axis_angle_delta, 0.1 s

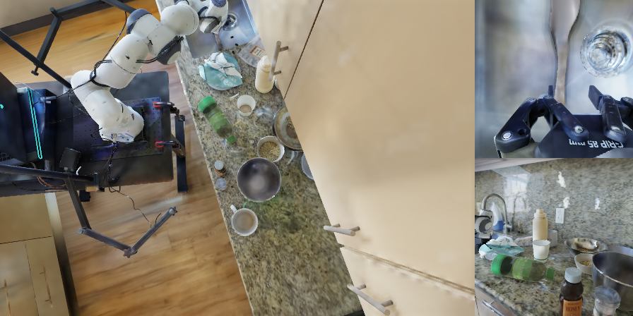R 498 534 -99, -7 24 -97, 96 27 0, 60. Camera 505 -485 1372, 1 18 -98, 99 -12 -1

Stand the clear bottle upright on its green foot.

position: -0.4 0.0 6.4; rotation: 0.11 0.85 -0.52 0.5; gripper: 6.0
